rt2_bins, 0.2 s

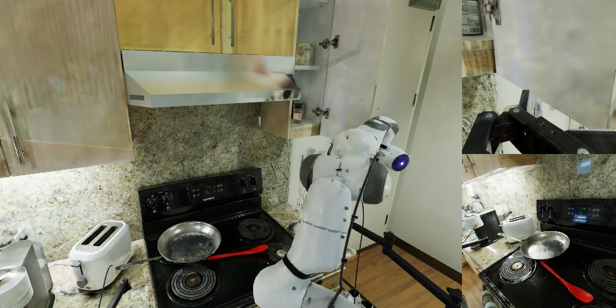R 525 -690 611, 92 -39 2, -39 -92 -1, 88. Camera -326 309 903, 89 -34 -31, -36 -93 0

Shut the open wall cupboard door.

0 127 143 128 128 128 128 0
